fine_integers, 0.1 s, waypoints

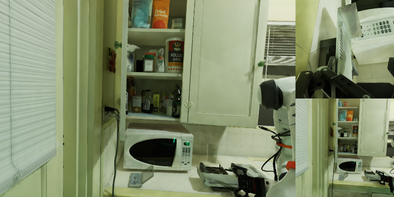R 429 -221 81, 89 42 -17, 26 -14 96, 88. Camera -94 486 553, 92 -39 -6, -39 -92 4
42938,-22120,8097,13030,15947,15609,8820

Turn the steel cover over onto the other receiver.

43930,-22012,7360,13282,16113,15293,8709
